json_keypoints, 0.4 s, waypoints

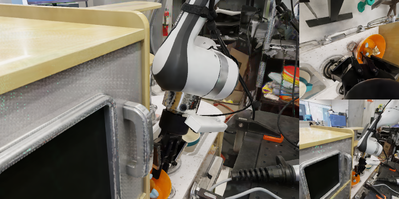R 517 -32 118, 8 38 -92, 20 90 39, 27. Camera 272 433 563, 46 -78 -42, -86 -51 0
{"arm": {"points": [507.1, -77.3, 229.0, 512.4, -52.6, 109.4, 521.7, -10.8, 127.5]}}

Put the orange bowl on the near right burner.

{"arm": {"points": [512.8, -76.9, 226.9, 521.3, -41.7, 112.0, 525.6, -23.3, 119.8]}}
